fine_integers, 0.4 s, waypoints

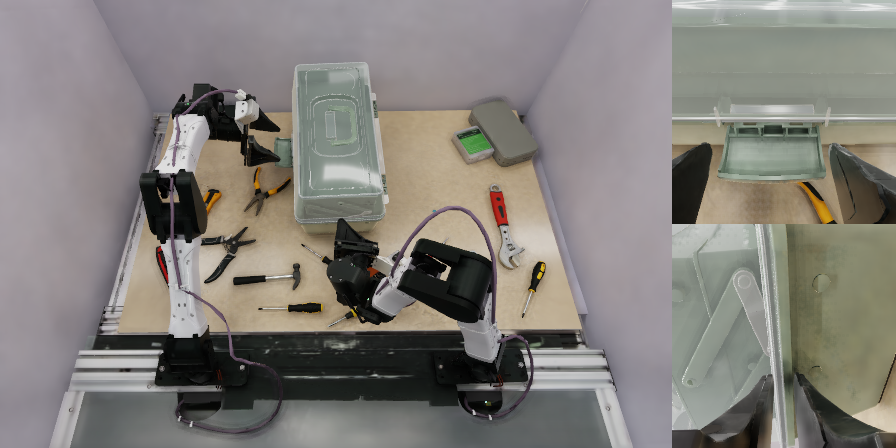R 310 -11 107, 98 -14 -11, -11 4 -99, 14. L 525 160 162, 8 -97 -23, -99 -6 -8, 87. Camera -161 15 972, 48 -1 -88, -1 -100 0
31025,-1148,10712,-11935,14122,-12291,1410,52487,16041,16214,13951,-14041,11967,8717

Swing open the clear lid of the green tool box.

30951,-1512,10216,-12098,14203,-12740,16,52470,16092,16135,14012,-14064,11929,8783
